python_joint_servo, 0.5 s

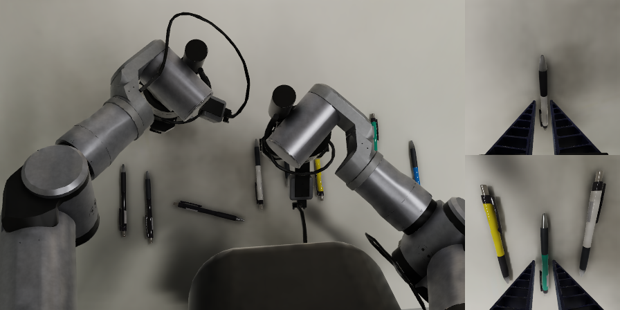R joints -39 -22 38 -86 -32 91 136, 367 -111 16, 0 0 -100, 2 100 0, 28. L joints -72 22 -76 -47 64 67 151, 474 129 18, 11 10 -99, -94 33 -7, 22. Camera 130 16 1138, 21 -2 -98, -8 -100 0
right.servo_j([-0.685, -0.389, 0.658, -1.510, -0.556, 1.595, 2.380])
right.gripper.move(0.028)
left.servo_j([-1.262, 0.381, -1.322, -0.814, 1.114, 1.164, 2.631])
left.gripper.move(0.022)

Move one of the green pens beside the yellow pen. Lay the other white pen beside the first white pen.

right.servo_j([-0.685, -0.384, 0.662, -1.498, -0.551, 1.586, 2.378])
right.gripper.move(0.000)
left.servo_j([-1.278, 0.381, -1.382, -0.805, 1.156, 1.137, 2.619])
left.gripper.move(0.000)
